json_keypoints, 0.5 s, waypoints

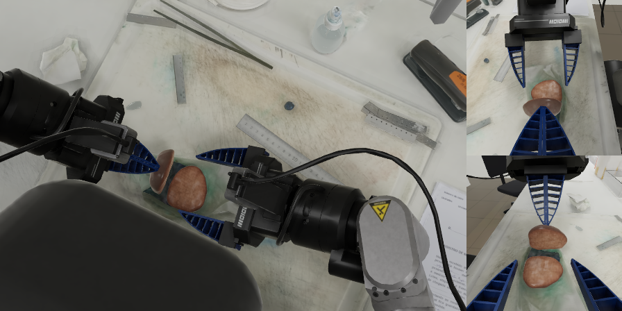R 233 29 59, -13 90 -42, 99 14 0, 77. L 227 99 93, 10 -74 -66, -99 -14 0, 0. Camera 118 -81 1069, 17 8 -98, 43 -90 0
{"right": {"points": [248.4, -78.9, 109.2, 184.6, 22.1, 59.4, 280.5, 36.1, 59.2]}, "left": {"points": [214.4, 187.9, 173.0, 216.8, 97.6, 93.4, 236.6, 100.4, 93.4]}}

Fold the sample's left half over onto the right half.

{"right": {"points": [252.9, -80.5, 124.0, 228.0, 25.8, 73.3, 247.8, 28.5, 73.2]}, "left": {"points": [216.4, 170.8, 173.2, 218.3, 80.7, 93.4, 238.1, 83.4, 93.3]}}
